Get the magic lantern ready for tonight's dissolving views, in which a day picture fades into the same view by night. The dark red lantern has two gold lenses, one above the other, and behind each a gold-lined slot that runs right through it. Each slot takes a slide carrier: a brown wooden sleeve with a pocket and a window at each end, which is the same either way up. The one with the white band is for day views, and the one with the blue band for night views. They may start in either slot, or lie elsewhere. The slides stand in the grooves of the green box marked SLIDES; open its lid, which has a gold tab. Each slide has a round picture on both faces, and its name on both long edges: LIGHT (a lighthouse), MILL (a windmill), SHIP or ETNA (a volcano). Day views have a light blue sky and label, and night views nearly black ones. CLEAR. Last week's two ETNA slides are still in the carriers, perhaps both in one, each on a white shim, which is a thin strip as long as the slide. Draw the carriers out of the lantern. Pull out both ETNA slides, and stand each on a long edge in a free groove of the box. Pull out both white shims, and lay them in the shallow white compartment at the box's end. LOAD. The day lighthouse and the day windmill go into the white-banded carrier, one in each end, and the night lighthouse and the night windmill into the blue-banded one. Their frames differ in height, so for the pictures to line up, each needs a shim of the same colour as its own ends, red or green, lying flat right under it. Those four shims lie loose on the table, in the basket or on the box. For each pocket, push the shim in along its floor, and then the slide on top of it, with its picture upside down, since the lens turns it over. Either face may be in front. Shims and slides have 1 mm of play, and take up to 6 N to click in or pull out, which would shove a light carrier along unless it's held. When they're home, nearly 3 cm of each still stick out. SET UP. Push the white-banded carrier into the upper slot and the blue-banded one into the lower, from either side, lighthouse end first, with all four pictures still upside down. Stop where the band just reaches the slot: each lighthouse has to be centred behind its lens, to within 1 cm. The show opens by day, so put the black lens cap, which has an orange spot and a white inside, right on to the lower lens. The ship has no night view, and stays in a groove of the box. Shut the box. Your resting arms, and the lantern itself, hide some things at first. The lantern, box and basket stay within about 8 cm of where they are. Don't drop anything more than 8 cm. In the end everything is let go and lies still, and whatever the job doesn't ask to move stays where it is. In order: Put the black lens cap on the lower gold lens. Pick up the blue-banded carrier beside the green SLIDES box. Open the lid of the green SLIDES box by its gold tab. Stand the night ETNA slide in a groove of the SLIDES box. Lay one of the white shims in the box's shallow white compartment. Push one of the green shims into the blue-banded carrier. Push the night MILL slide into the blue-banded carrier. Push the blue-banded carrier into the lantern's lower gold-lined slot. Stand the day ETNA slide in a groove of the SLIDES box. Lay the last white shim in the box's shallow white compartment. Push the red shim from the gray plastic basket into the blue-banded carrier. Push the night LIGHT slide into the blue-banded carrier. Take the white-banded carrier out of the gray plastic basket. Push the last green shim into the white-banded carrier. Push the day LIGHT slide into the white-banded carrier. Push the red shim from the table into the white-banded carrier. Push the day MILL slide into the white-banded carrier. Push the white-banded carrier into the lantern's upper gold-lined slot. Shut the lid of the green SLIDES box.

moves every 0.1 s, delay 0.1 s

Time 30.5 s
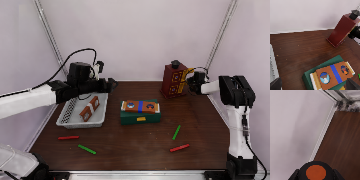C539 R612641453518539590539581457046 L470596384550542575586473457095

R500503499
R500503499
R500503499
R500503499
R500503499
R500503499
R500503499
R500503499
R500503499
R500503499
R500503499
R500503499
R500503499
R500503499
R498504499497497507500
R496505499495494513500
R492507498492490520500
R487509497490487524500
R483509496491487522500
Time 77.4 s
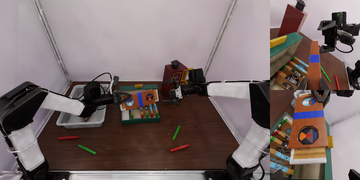C539 R539609385407531520484418554091 L497610377594507533532452418021

R490472479481501504493 L482504459513507500490
R491477483484501503500 L486499465511507500490
R488484481485500503492 L487493464514508499490
R488492481484501503492 L486493462516509499490
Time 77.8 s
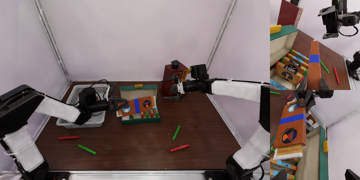C539 R537603381406530518488425565081 L493613368595506529529459414021

R486498479482501503495 L481500454517510500490
R489502482485501503500 L485501461513509500490
R489507482485502502491 L484503464514510500490
R490511482484503502491 L481506465515510501490
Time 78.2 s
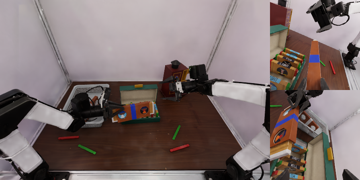C539 R533602376405529514491434574073 L488614357597504522522470407021

R487513479483503503495 L475512460516512502490
R490509484487502502500 L480509468512510502490
R488510483485503503492 L475511477515510502490
R486513481483503503492 L470515482517511503490
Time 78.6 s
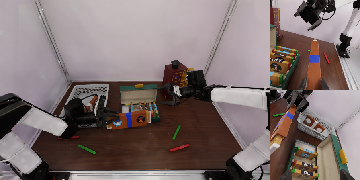C539 R530606370405529511493445583066 L483617348599503513513482402021

R487514480483503503494 L471518485514510503490
R485517477481503503491 L468522490513509504490
R485516478480504504492 L467524495512509505490
R487513482483504503495 L471524497508508505490
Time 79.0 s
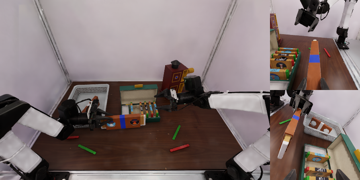C539 R526613363404528507496461592052 L473619347600503508508500400021

R485514479481504504492 L481523495502506504490
R484514479480505505492 L493520489496506504490
R481521475477505504487 L497517488493505503490
R481521476478505504491 L498516490493504503490
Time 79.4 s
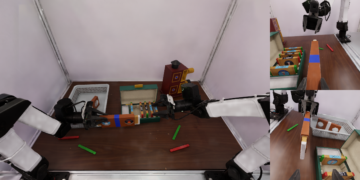C539 R521619354404526504498480598042 L469621349600504506506509401021

R482518484481505503494 L498515491492503503490
R488514493486505502500 L498515492491503503490
R488512497491503500500 L498514493491502502490
R488510499495502500500 L498512494493501502490
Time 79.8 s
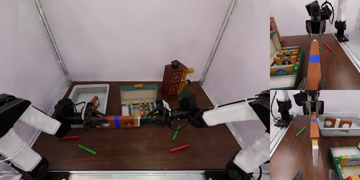C539 R517622349403524502501495600036 L469623347600505504503507400021

R486512497497501499500 L499508496495501501490
R487513497497500498500 L500503499497500501490
R489512499
R490510500
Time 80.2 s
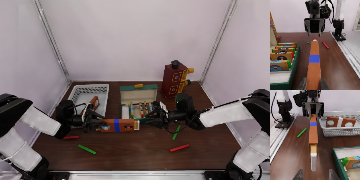C539 R514625347403525501500498600036 L469626346600507503503502400021

R489509500499500498500 L500498501
R488508500 L500497502
R490506501 L500497502
R492503503 L500497501
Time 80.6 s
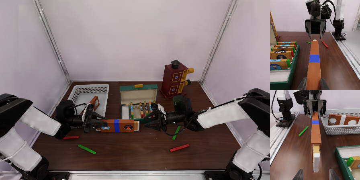C539 R512627345404526499499500600036 L469626346600507503503501400021

R493500505 L500497501
R493499505 L500497501
R494499505 L500497501
R494499505 L500497501
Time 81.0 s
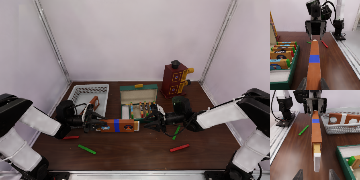C539 R512628346404526500500500600036 L469626346600507503503501400021

R495499504 L500498501
R497499502 L500498501
R498500501
hold
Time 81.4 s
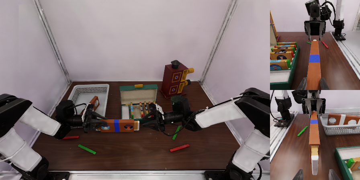C539 R511627347404526500500499600036 L469626346600507503503502400021

hold
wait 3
R495499500
R489500501
R489500501
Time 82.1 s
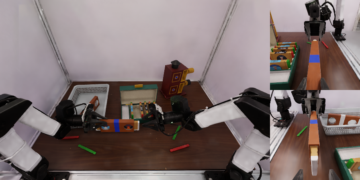C539 R509627347403526500500499600036 L469625346600507503503502400021

R489501501
R491502501
R490501500499501501500
R493501500
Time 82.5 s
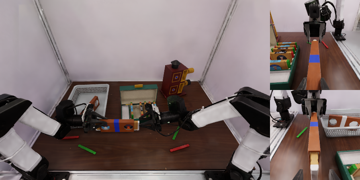C539 R506628347404526500499498600036 L469625346600507503503502400021

R494501500
R494500501
R492499500499500500500
R491500499
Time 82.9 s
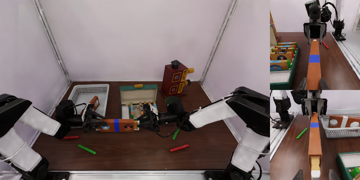C539 R503628346403526500499499600036 L469625346600507503503502400021

R494500499
R497502500
R500503500
R501503501
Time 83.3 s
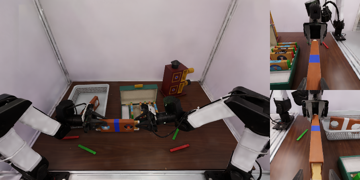C539 R502628346403525499499499600036 L469625346600507503503502400021

R501503500
R501503500
R501502500
R501502500
R501502500
R501502500
R501502500
R501502500
R501502500
R501502500
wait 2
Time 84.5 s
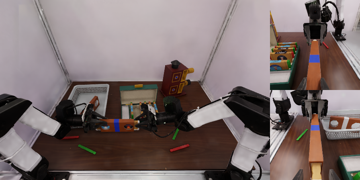C539 R502628346403526499499500600036 L469625346600507503503502400021

hold
hold
hold
R500500500500500500465
R500500500500500500465
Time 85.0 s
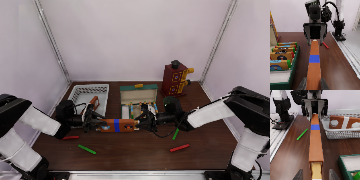C539 R502628346403526499499500600019 L469625346600507503503502400021

R500500500500500500482
R500500500500500500490
R500500500500500500490
R500500500500500500490
R500495501501500502490 L500503500498500500490
R500491502503499503490 L499506500497499501490
R504493502502500502490 L499506501497499501490
R507496501501500501490 L498506501497499501490
R509495500 L498505501497499501490
R513494500501499502490 L498506501497499501490
R517492499502498503490 L499505500
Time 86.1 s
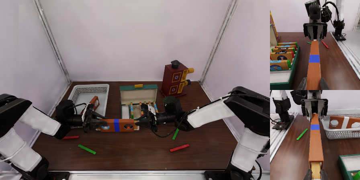C539 R502628346403526499499500600012 L469625346600507503503502400021

R521490497503498503490 L499505500497500500490
R526489495503497503490 L500502499499500500490
R528488493504496503490 L500500499500501499490
R536493492502496501490
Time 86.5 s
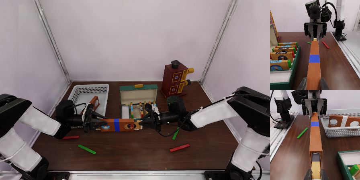C539 R508628347403525499499500600012 L469625346600507503503503400021

R542498490500495499490
R548501490498496498490 L500502499
R550504490496497497490 L500503499
R536504489496497498490 L500503499
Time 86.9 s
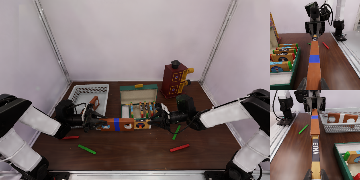C539 R521627347403526499499499600012 L469624346600506503503504400021

R535497492498501499490 L500503499
R534490494500504500490 L500502498
R530488494501504501490 L500502498
R519486495502507501490 L492489494497497501490
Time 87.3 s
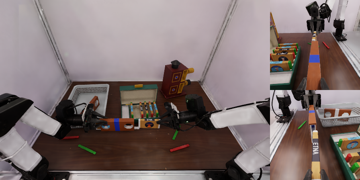C539 R531625349404528506507502600012 L469625347600506503503504400021

R505490493500509500490 L485477491495494502490
R500494493498512499490 L479469488493491502490
R498493496497516499490 L475468493494489502490
R499492500497518499490 L474480500491488502490
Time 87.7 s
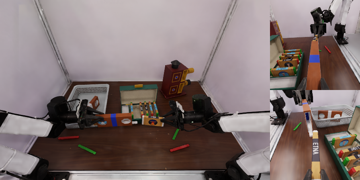C539 R532622347405528515516501599012 L464611345600503509509512401021

R500492503497520499490 L472488508489486503490
R501495504498516499490 L479493508490489502490
R502496505498517499490 L482496519495490501490
R502497506498518499490 L483501530498491501490
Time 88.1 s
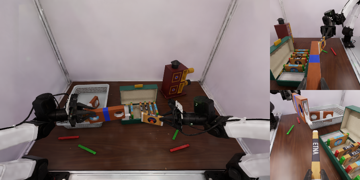C539 R531620348409530529531502595012 L457606347598504521520508402021

R501496504498519499490 L479505541499489501490
R501494504499516500490 L483501534502491500490
R501495507499517500490 L485502531504493500490
R500495509499518500490 L486504532503494500490
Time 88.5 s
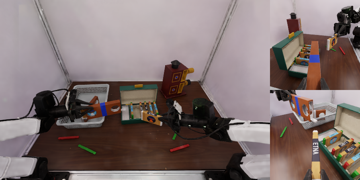C539 R530620348414532540543503590012 L451610357595506530530503405021

R498492509499520500490 L483510539500492501490
R499489509500517501490 L486508532500493501490
R495484515501521501490 L492501518502496501490
R491480520502526502490 L496496508504498501490
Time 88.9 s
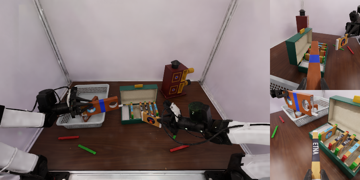C539 R530622348422538550555504583012 L447614367593507535535499406021

R484479523502529502490 L498495505504498501490
R483483526501532501490 L498496505503498501490
R484487531500535501490 L498496505503498501490
R483487533501536501490 L498496504503498501490
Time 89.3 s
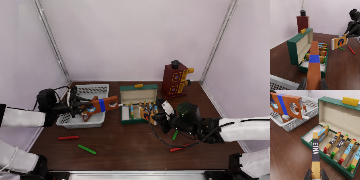C539 R522621353437541566573502569012 L447613367593507535535500406021

R481489533501536502490 L498497504502498501490
R481491533501536502490 L498498503
R481493532501536501490 L498499502
R481494531501536501490
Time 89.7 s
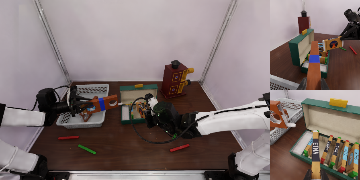C539 R512621362460544581590500544012 L447613368593507536536502407021

R485497528501533500490
R491501523501529499490
R498503518502524498490
R504501511502518498490
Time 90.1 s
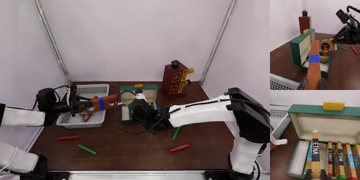C539 R504623370482545587598500520012 L447613368593507537537502407021

R507501507503512499490
R508500505503508499490
R506499506504506500490
R504501507504505500490
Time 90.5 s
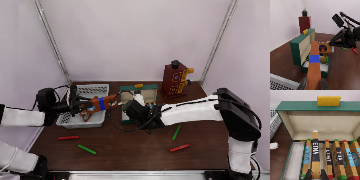C539 R504627371489546588599499513012 L447613368593507537537502407021

R504501508504504500490
R504499508505504501490
R503498508505504502490
R504499508505504501490
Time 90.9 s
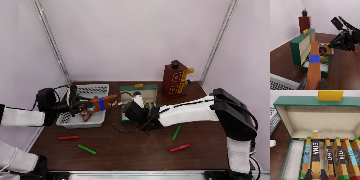C539 R504628372489546588599499513012 L447613368593507537537502407021

R506499507504504500490
R507498506504504500490
R508496506504504500490
R508496506504504500490
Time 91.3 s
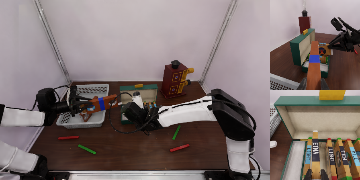C539 R503629372488546588599500513012 L447613368593507537537502407021

R508496505504504499490
R508497504503503499490
R506498503502502499490
R504499501
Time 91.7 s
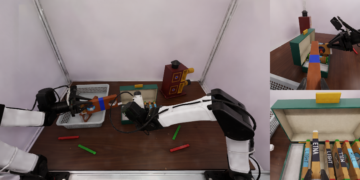C539 R505629373491544589599500510012 L447613368593507537537502407021

R501497501
R500497500
R499497499
R499498499
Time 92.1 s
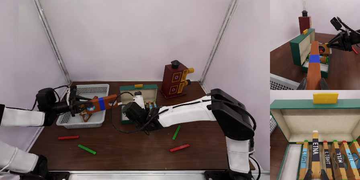C539 R505629374492543590600499510012 L447613368593507537537502407021

R499498500
R499498500
R499498500
R499498499
R499498500
R499498499
R499498499
R499498500
R499498500
R499498500
R499498499
R499498500
R499498500
R499500501
R498503503
R498503503
R498505505
R498508506
R498509505
R498512505499500500490
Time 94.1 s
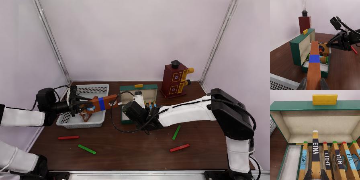C539 R505628375492542590600500509012 L447613368593507537537502407021

R498516504
R498518504
R498518503
R498518502
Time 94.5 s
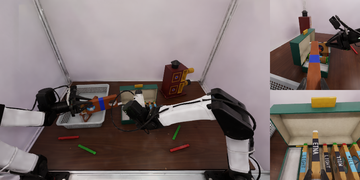C539 R505628376492542591600501509012 L447613368593507537537502407021

R498519501498500497490
R498519501498500497490
R498519501498500497490
R498515501
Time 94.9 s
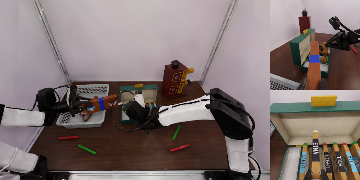C539 R505631376493543590600499509012 L447613368593507537537502407021

R497509502
R497505503500499502490
R497502504500499503490
R497504503
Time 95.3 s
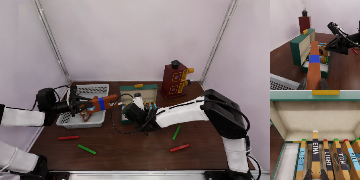C539 R505634376493543590600499509012 L447613368593507537537502407021

R498508501
R499510500
R499511501
R500510503500499499490
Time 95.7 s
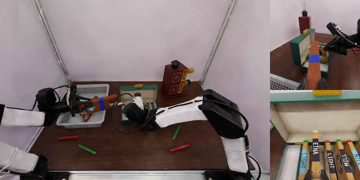C539 R504635377492543590600501509012 L447613368593507537537502407021

R500508504503500500490
R500507505506500501490
R501508501509501501490
R502509499511501500490
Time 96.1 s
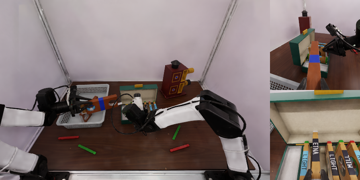C539 R503635378490539591600503509012 L447613368593507537537502407021

R503510497510501500490
R504511496508501499490
R504511496506501498490
R504511496505501498490
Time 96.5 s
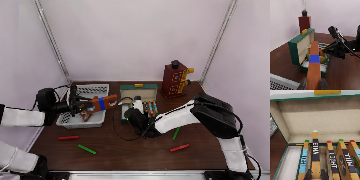C539 R503637378490531595600504509012 L447613368593507537537502407021

R504512496503501497490
R504514495502500497490
R504516495502500496490
R504516495501500496490
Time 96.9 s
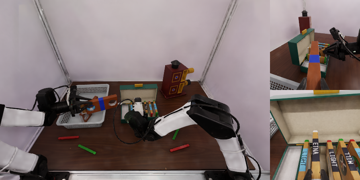C539 R503638378491527596600504509012 L447613368593507537537502407021

R505518495500500495490
R505520495499499495490
R506523494498499494490
R506526494498499493490
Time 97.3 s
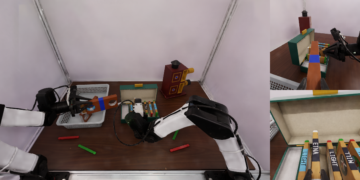C539 R503638378491525596600506508012 L447613368593507537537502407021

R506526494497499492490
R506526494497499491490
R506526493496498490490
R507525493495498490490
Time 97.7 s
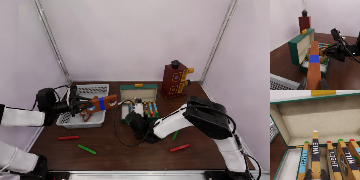C539 R503639378491523597599507507012 L447613368593507537537502407021

R507525493495498490490
R507525493495498490490
R507525493495498490490
R507524494495498490490
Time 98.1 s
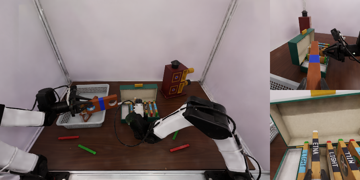C539 R504639378491523597599508507012 L447613368593507537537502407021

R506522495496498490490
R500500500500500500490
hold
hold
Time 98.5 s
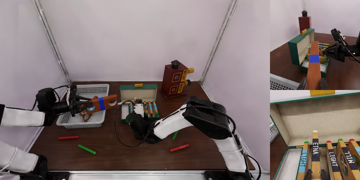C539 R504639378491523597599508507012 L447613368593507537537502407021

R500502500
R502499499498500496490
R504497498496500494490
R505487494492500494490
R505476491489500494490
R507467485484500492490
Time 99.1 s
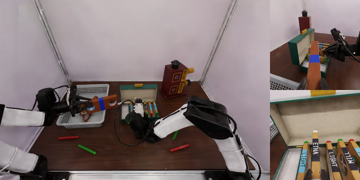C539 R505639377493528596600503507012 L447613368593507537537502407021

R505456482482500493490
R500445483486500497490
R496437486491500502490
R493447493498500507490
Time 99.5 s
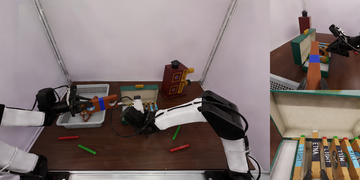C539 R506633373497545589599491508012 L447613368593507537537502407021

R491460499502500510490
R492471503504501511490
R491473505505501512490
R491475506505501512490
